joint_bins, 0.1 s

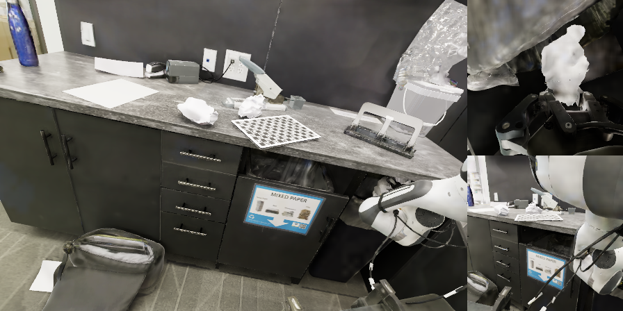R joints -51 85 12 -74 -9 230 16, 621 -536 -129, 74 -59 -32, 67 62 42, 39. Camera 32 367 358, 82 -24 -52, -18 -97 18

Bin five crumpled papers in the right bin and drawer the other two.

130 132 129 136 131 126 126 0
